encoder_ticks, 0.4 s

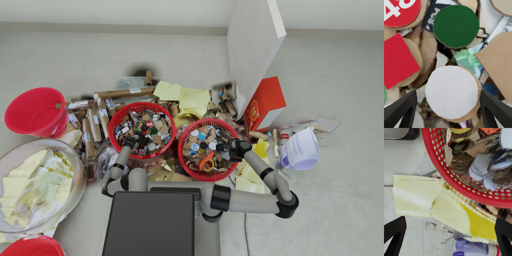R joints -80 94 -85 -129 2 24 -65, 295 -303 408, 1 0 -100, 100 1 1, 89. L joints -3 45 -10 -103 17 45 -29, 505 267 177, 48 -31 -82, -54 -84 0, 61. Camera -131 -49 1504, 48 -1 -88, 0 -100 2
1137,3113,1077,575,2066,2320,1309,89,2009,2560,1933,874,2245,2564,1714,61

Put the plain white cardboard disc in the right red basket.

1137,3113,1077,575,2066,2320,1309,89,2008,2559,1935,873,2246,2558,1707,61
